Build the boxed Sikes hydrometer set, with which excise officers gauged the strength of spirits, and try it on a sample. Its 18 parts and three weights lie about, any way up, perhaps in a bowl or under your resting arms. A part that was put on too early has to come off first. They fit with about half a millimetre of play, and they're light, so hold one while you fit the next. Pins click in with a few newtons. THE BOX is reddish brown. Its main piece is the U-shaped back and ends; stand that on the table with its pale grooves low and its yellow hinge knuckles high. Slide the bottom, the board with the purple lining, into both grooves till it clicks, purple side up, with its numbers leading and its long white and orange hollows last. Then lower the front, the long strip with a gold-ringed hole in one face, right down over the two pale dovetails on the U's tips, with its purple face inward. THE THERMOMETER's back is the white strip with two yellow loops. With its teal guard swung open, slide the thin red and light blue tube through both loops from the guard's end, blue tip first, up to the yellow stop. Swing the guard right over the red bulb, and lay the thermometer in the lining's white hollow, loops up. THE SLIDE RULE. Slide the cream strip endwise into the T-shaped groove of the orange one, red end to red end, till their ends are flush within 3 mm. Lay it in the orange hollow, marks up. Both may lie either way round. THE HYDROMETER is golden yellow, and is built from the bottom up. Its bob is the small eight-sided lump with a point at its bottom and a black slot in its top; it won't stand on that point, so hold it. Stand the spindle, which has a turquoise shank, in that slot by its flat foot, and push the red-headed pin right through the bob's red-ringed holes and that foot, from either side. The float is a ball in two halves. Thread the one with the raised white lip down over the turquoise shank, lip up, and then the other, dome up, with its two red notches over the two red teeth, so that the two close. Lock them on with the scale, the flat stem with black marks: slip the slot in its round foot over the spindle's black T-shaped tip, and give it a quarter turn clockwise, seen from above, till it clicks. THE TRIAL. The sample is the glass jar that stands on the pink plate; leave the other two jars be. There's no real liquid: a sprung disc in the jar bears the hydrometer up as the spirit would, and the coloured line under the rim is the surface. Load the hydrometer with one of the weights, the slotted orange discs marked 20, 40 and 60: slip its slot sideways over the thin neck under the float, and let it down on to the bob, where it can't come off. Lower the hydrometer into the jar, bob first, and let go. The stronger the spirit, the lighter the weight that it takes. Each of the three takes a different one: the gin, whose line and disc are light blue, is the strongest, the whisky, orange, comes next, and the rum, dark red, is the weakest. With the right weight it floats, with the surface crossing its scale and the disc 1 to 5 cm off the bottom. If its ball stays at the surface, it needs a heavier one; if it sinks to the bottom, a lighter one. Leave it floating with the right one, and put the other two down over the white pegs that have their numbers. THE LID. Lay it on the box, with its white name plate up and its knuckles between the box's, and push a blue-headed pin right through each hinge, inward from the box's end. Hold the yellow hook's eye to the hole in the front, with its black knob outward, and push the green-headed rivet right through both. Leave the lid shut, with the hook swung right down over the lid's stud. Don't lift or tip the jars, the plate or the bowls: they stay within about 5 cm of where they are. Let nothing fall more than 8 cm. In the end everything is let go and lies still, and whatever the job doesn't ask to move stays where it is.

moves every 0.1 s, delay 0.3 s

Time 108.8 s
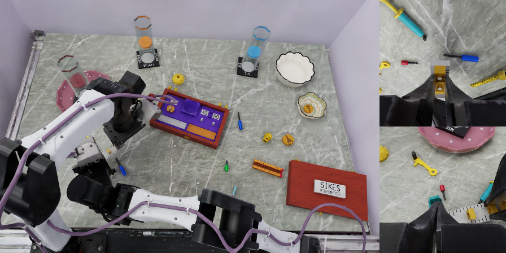C566 R438690314459530586590499544000 L456692321500600500566500425013

R512482485
R508481487 L498500501
R506484489 L497500502
R507488491 L498500502
R507490491 L498500502
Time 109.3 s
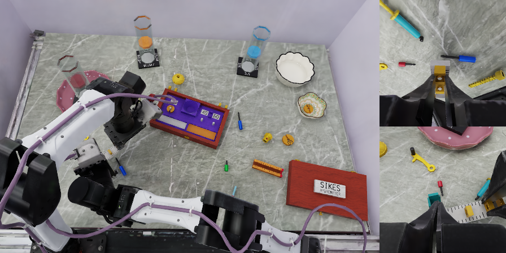C566 R439688312458531585589497545000 L457693321502600499566498425013

R507490491 L498500502
R507490491 L498499502
R505489493 L498499502
R502491496 L498499501
R501496499
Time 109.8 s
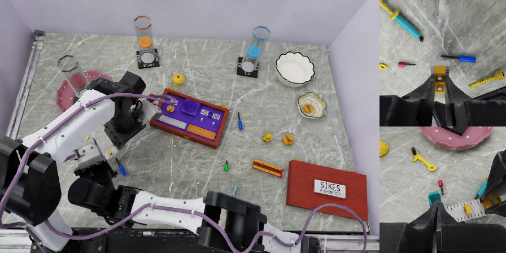C566 R440688311458532585589497545000 L456693321501600499566498425013

R502502501
R502506501
R502505501
R501503501
R501503501
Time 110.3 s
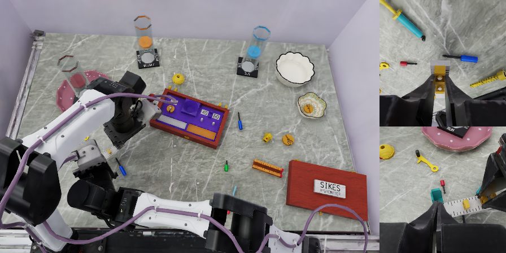C566 R441684310457531585589500545000 L456692321501600500566499425013

R500502501
R500502501
R500502501
R500502501
R500502501
R500502501
R500502501
R500502501
R500502501
hold
R500502501
R505502495
R511502489
R533504480496505500500
R550499473493510502500
R567487471490516505500
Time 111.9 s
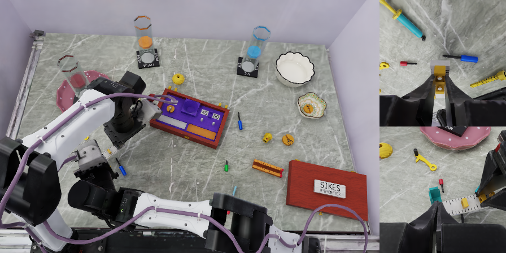C566 R442687310459532585589497545000 L456692321501600500566499425013

R576480473488521507500
R584487476486524506536
R591499477484526503536
R596510475483526499530
R599514474483526497500
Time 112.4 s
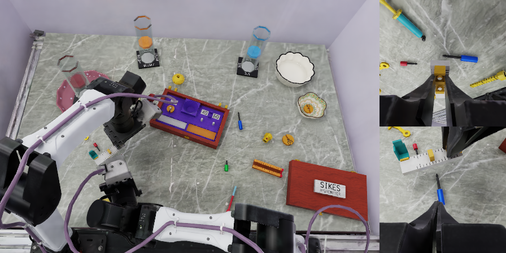C566 R464688298471542586595503531005 L456692321501600500566499425013

R601514472483526497500
R602512471483526497500
R602512469482526497500
R601512468481526497500
R597513468481525496500
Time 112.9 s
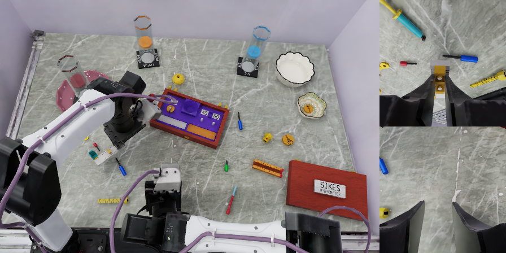C566 R496690288495558581600507501036 L456692321501600500566499425013

R593513469482524496500
R576510474484520495500
R561509478487516495500
R543506483490511495500
R534506487492508494500
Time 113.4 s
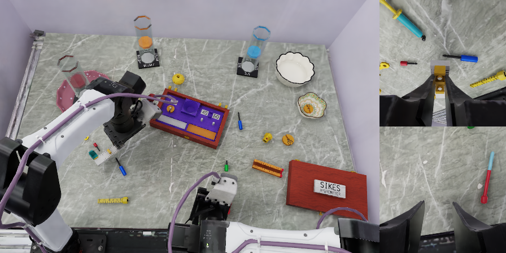C566 R526693278513572568596507473036 L456692321501600500566499425013

R526504490494505494500
R521503493495504494500
R518502494496503494500
R517502495497502494500
R517502495497502494500
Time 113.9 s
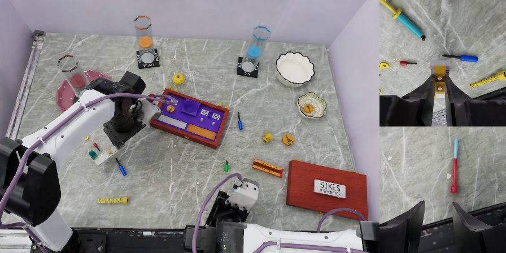C566 R533694274518576562594506465036 L456692321501600500566499425013

R517502496497502494500
R515501496497502495500
R511500497498501496500
R506500498
R503500499
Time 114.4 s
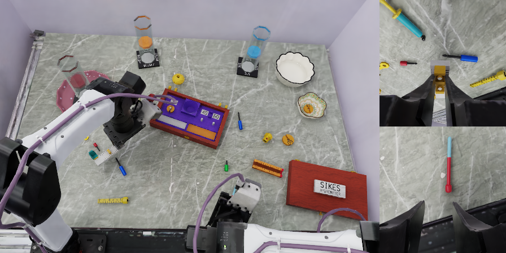C566 R536695273521577560593502464036 L456692321501600500566499425013

hold
hold
hold
R498500501
R498500501
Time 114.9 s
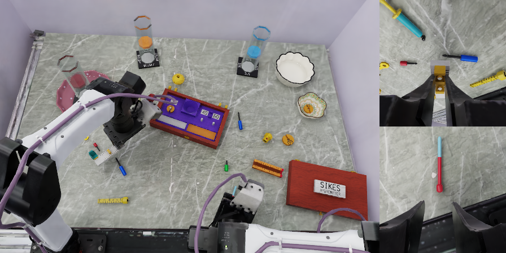C566 R537695272524577559593500463036 L456692321501600500566499425013

hold
R498500501
hold
hold
R498500500
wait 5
R499507502500500501494
R500514504500500500494
R502520505
R503523505
R501517504
R498514504
R498512504
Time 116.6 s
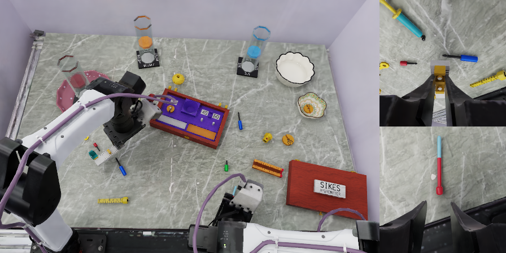C566 R538699273524577558593499462030 L456692321501600500566499425013

R500512504
R501512503
R500511503
R500510503
R501509504
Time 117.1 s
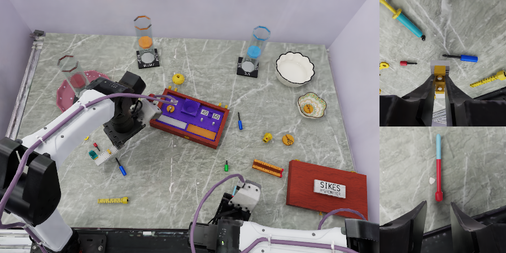C566 R538704274524578558593500462030 L456692321501600500566499425013

R501508504
R501505503
R501503502
R502502502
R503501502
